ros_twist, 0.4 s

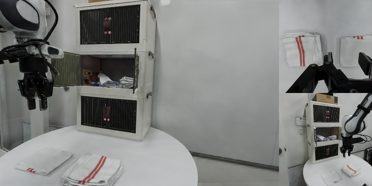R 418 35 276, -2 -8 -100, 15 98 -8, 50. Camera 25 -368 393, 98 15 -12, 16 -99 4

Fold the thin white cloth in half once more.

twist: {linear: {x: 0.063, y: 0.003, z: -0.097}, angular: {x: 0.04, y: -0.01, z: 0.03}}
gripper: {position: 0.037}
